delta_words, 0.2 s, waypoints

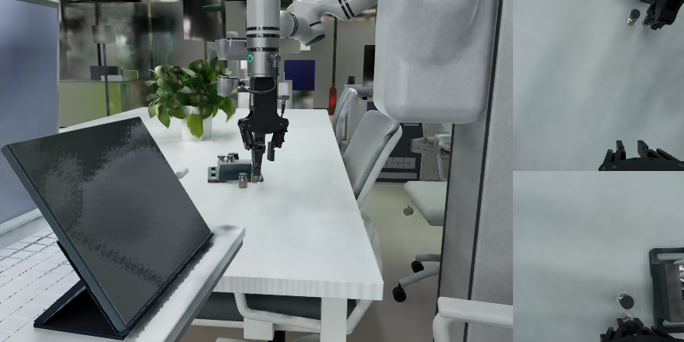R 0 239 1090, -7 100 -1, -8 0 100, 18. L 12 158 856, 0 100 0, 94 0 33, 25. Camera 283, 0 22 98, 100 0 0

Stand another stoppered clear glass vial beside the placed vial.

R right 1 down 13 tipaway 0 close 9 L right 0 open 1
